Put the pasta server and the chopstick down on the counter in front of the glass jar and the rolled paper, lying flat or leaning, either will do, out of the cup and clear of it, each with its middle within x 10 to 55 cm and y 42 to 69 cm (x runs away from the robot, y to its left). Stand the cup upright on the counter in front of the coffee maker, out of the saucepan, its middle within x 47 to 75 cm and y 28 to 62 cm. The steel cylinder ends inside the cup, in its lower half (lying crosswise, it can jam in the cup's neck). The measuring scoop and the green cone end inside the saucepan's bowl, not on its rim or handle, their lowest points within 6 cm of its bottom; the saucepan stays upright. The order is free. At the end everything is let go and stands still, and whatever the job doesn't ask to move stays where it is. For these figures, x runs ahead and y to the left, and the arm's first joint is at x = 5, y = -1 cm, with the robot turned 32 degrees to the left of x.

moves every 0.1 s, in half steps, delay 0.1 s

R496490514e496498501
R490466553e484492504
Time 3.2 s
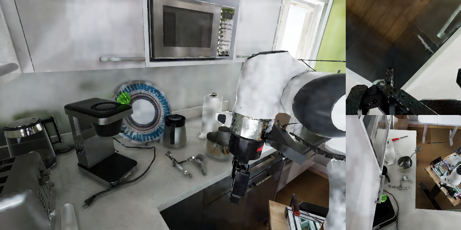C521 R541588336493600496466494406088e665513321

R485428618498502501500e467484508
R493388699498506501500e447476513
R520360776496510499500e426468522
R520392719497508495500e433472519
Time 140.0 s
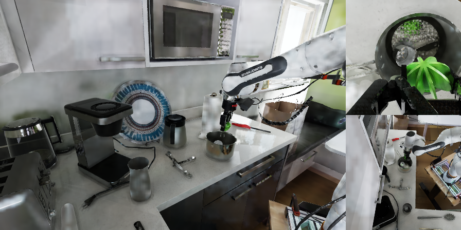C521 R572601460494600506442501419054e624506349

R514504485
R514502487
R513500491
R508496494
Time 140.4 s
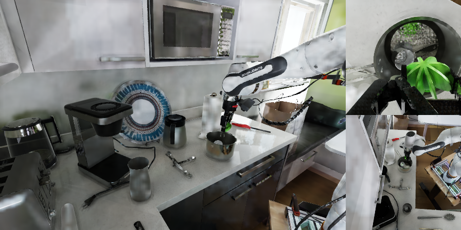C521 R573602459494600504441500419054e624506349

R505494495
R502494494
R499496496
hold
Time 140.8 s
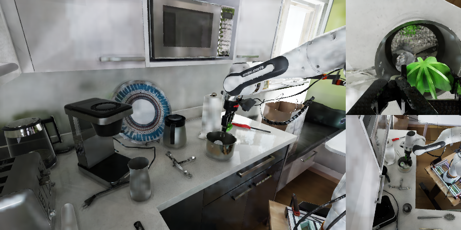C521 R574601458494600504441500419054e625506349

hold
hold
hold
hold
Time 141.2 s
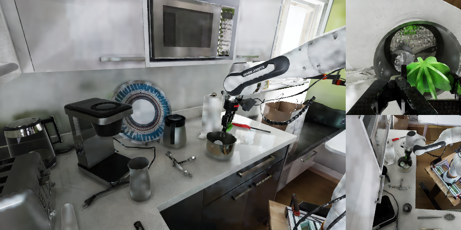C521 R574601458494600504441500419054e625506348

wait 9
R497520505497500495490
R494538507496500493490
R492558508493500488490
R491570512491500485490
R494572515492502483490
R497572518492502483490
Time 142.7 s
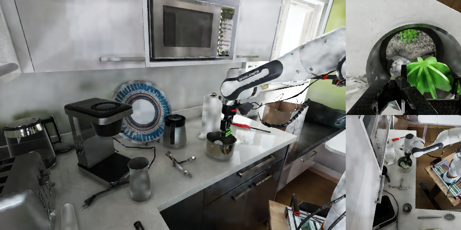C521 R573609456497600499442498419054e622507352

R500570516494502482490
R504568516494502482490
R505566512494502482490
R505566512494502482490
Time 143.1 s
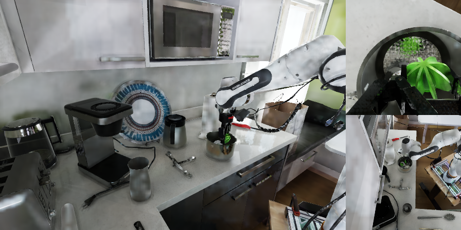C521 R574620456504600494442497419054e618509359

R503560511496502484490
R503554511498502485490
R501544511501502490490
R501536513502502492490
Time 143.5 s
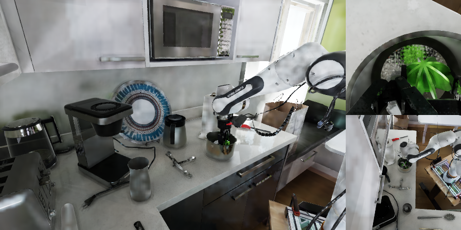C521 R575629455510599489442497419054e615512364

R498530514505502495490
R498528514505502495490
R499518512507502496514
R499512510505502495513
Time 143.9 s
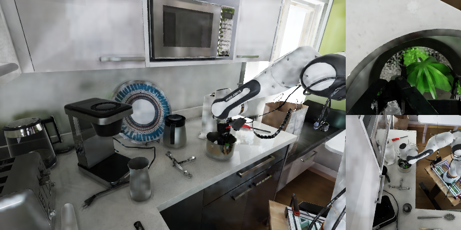C521 R575634456511599488442496419054e613513366

R499506510505502495513
R499502510505502495507
R499502510507502496500
R499502510507502496500
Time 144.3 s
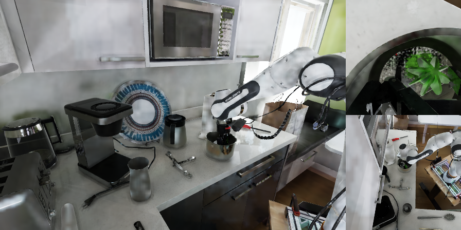C521 R575635456511599488441497419067e613513367

R498502508505500497500
R499502504
hold
R504502501
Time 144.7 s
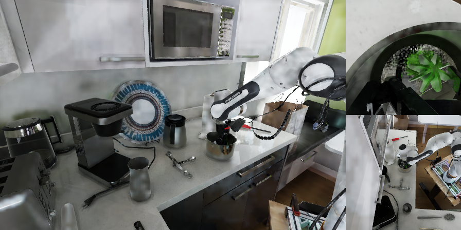C521 R575635457512599490441499419066e613513367

hold
R499480502501500502500
R495456503505500505500
R490418506508500510500
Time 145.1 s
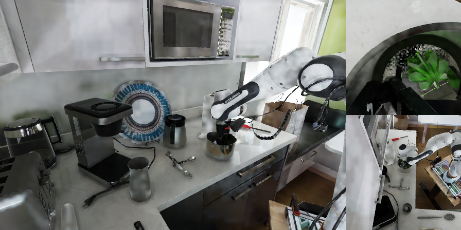C521 R575635457512599491441500419066e613513366

R486380507510500515500
R488354497512500518500
R494342482511500522500
R511342459508498523500
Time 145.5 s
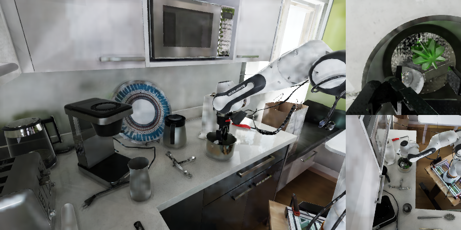C521 R573621461507600499440503420066e617510361

R524348442506496522500
R535360431506494522500
R539368423506494522500
R536388427505494520500
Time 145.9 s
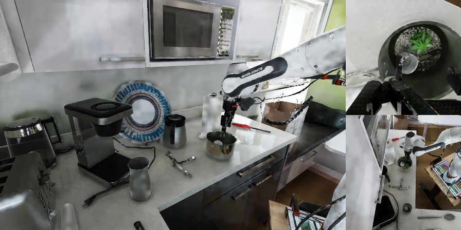C521 R575599458498600506439503421066e625506348

R533408432504494518500
R523444446501492513500
R513474460498492508500
R508494471495492505500
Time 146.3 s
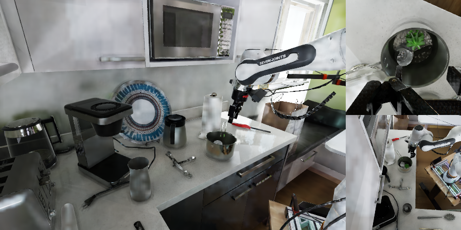C521 R579585452491599511438503421066e633504336

R504502478493492504500
R503500482493494504500
R502498484495494503500
R503496488495494503500
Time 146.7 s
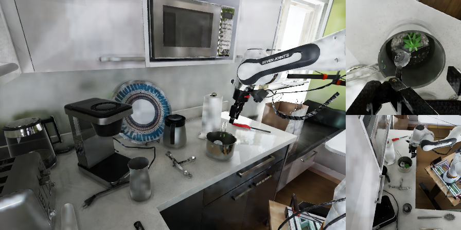C521 R580585450490599510439501421066e634504334

R503494490
R500494492
R499494496
R498496499
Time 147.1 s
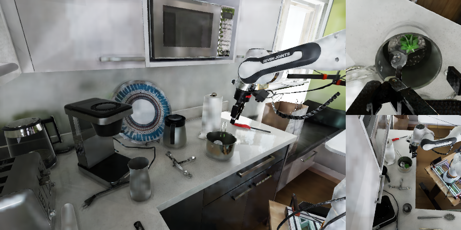C521 R580585449488599508441499419066e634504334

hold
hold
hold
hold
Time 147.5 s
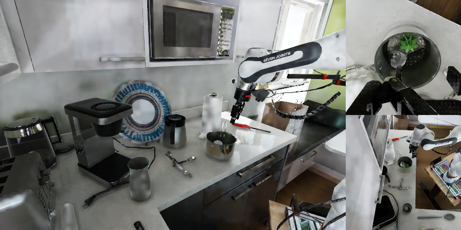C521 R580585449488599508441499419066e634504333

hold
hold
hold
hold
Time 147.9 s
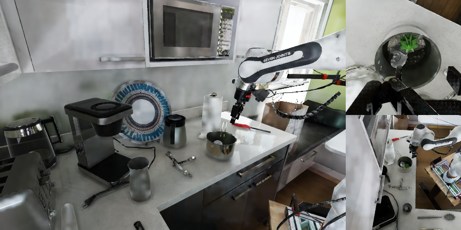C521 R580585449488599508441499419066e634504333

hold
hold
hold
hold
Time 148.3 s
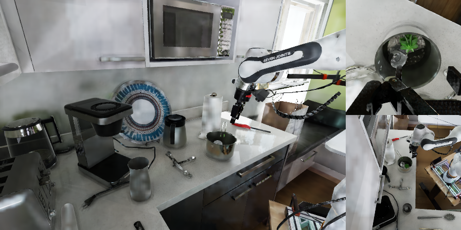C521 R580585449488599508441499419066e634504333

hold
hold
